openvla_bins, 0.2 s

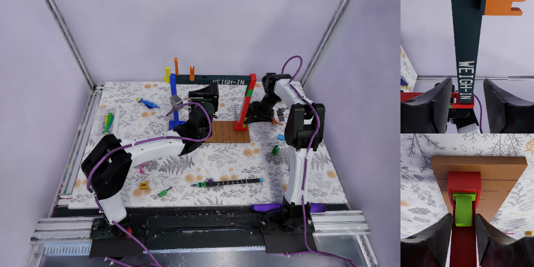R 215 -64 1047, -27 55 79, 1 82 -57, 31. L 45 -158 820, 0 -83 56, 1 -56 -83, 41. Camera 899, 2 -57 -82

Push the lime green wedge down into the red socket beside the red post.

128 128 127 128 128 128 95 128 128 128 128 128 128 119
